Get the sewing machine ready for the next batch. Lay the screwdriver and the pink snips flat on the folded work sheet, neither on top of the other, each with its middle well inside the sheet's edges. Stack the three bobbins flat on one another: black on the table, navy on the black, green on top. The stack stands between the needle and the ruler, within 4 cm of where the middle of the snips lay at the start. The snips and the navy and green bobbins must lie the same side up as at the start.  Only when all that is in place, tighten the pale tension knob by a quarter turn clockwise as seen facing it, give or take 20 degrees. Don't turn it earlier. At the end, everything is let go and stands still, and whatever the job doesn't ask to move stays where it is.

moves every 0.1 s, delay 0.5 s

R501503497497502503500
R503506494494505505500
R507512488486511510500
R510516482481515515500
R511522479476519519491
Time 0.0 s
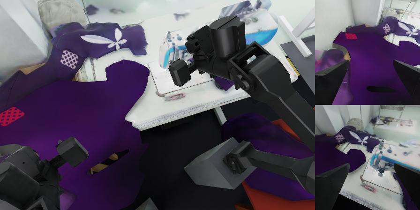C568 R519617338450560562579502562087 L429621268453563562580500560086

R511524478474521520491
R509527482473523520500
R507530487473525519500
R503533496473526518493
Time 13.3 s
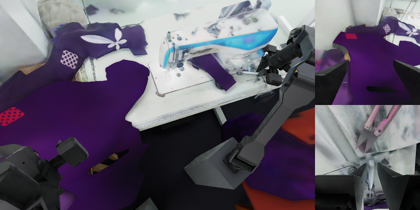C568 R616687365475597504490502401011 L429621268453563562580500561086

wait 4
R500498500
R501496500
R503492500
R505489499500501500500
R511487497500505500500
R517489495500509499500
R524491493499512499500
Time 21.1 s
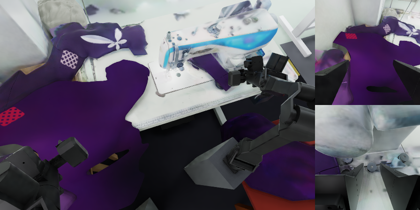C568 R595685365487572569598501518031 L429621268453563562580500561086

hold
hold
hold
R500500500500500500507
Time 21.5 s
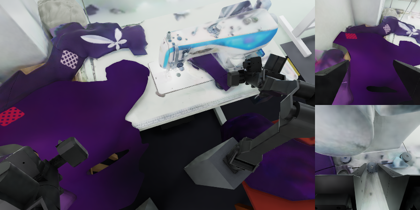C568 R595687365487572569598500518019 L429621268453563562580500561086

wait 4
R500497499
R500496499
R499489495
R498482493
R487479488
R478481483499500500500
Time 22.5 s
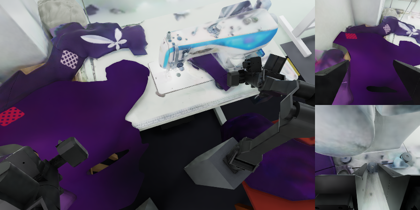C568 R595687365487572569598500518018 L429621268453563562580500561086

R461487480498498500500
R450492479498496500500
R440498478498492500500
R438499478499491500500
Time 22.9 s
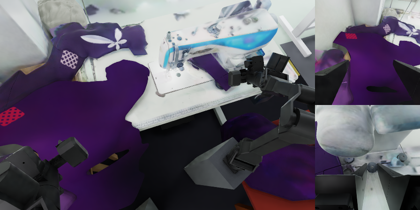C568 R594681362487572569598500518018 L429621268453563562580500561086

R436501477499489500500
R436501478500488500500
R436500478501487500500
R436500478501487501500
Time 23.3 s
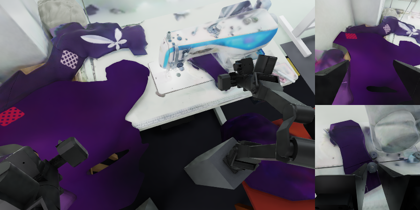C568 R575677354484574566597500524018 L429621268453563562580500561086

R439502478501488501500
R443503479501489501500
R452508482501492501500
R460511485502495502500
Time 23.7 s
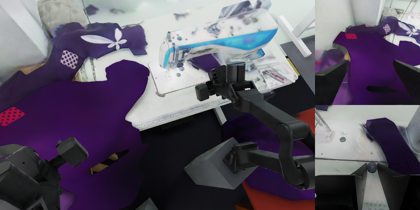C568 R549678345473574561591500540018 L429621268453563562580500561086

R475515489501497502500
R485515493
R494512498
R497510499
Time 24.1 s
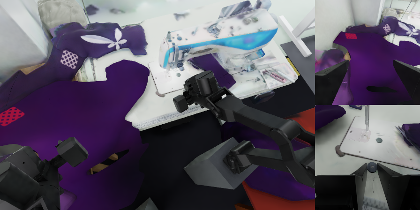C568 R526679336463573557584500554018 L429621268453563562580500561086

R500506500
R500503500
R500501500501500500514
R500500500501500500514
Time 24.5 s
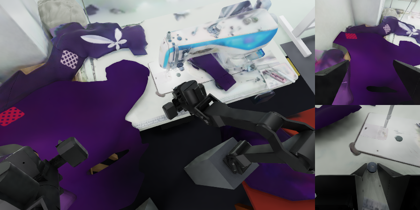C568 R519685333461572557583501556018 L429621268453563562580500561086

R500501500500500500508
hold
hold
hold
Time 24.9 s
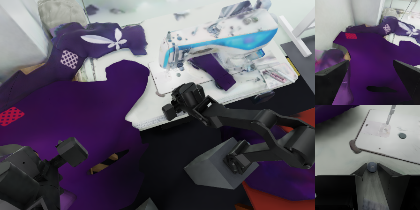C568 R519687333461572557583501556023 L429622268453564562580500561086

hold
hold
hold
hold
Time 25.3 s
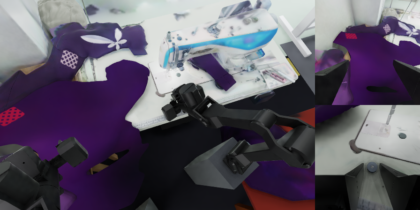C568 R519687333461572558583500556030 L429622268453564562580500561086

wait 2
R501497499
R501494498
R507487497
R512480497500502501500
R527478501499506503510
R538477505498509504510
R550482514498513505513
R555487521498516506508
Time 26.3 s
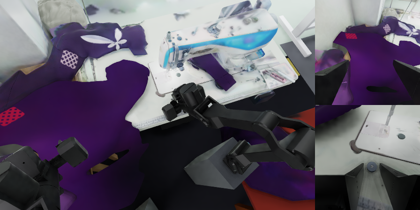C568 R520684333461571558583501556030 L429622268453564562580500561086

R558491526499518507514
R558492528500518507508
R558493529501517507514
R556493529502516507508
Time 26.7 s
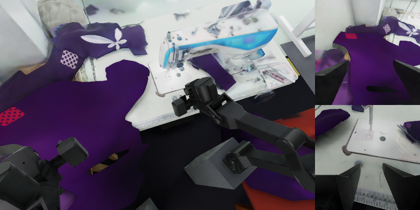C568 R532677334464571560588505547043 L429622268453564562580500561086

R546498527503511506514
R535502525503506506508
R519508522503500505515
R508511520503497505508
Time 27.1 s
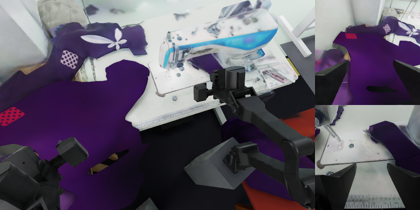C568 R554673345473569567596515524061 L429622268453564562580500561086

R500510513503496503505
R499507508502497502500
R499503504
hold
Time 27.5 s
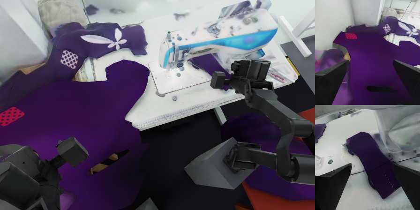C568 R572673356476563573596524511082 L429622268453564562580500561086

hold
hold
hold
R500502501
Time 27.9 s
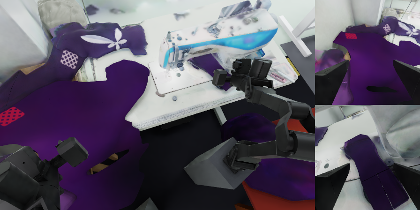C568 R572677360470560574595527516085 L429622268453564562580500561086

R500502504
R499506508500499501500
R498509511
R498510511500499502500
R498511510
R499508507
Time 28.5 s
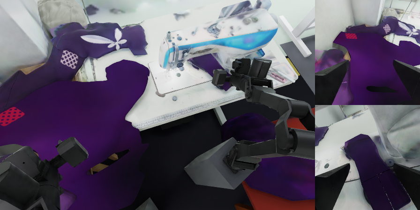C568 R572677361470560574595527516085 L429622268453564562580500561086

R501506504
R505503502501501501500
R507502501500502500500
R510502499500504500500
